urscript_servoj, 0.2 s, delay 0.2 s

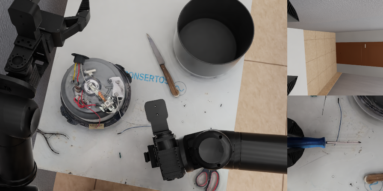R joints -76 -37 104 -125 -144 18 -75, 263 -44 53, 8 3 -100, 37 -93 0, 21. L joints -15 10 4 -135 11 70 -5, 581 231 290, 95 -14 -26, -15 -99 0, 94. Camera 206 -1 1023, 21 3 -98, 15 -99 0
servoj([-1.3236, -0.6448, 1.8228, -2.1836, -2.5067, 0.3184, -1.3101]) # right
rq_move(199) # right
servoj([-0.2587, 0.1695, 0.0689, -2.3567, 0.1969, 1.2300, -0.0814]) # left
rq_move(0) # left

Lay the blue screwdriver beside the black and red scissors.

servoj([-1.1833, -0.6356, 1.8709, -2.3781, -2.4045, -0.1658, -1.4514]) # right
rq_move(255) # right
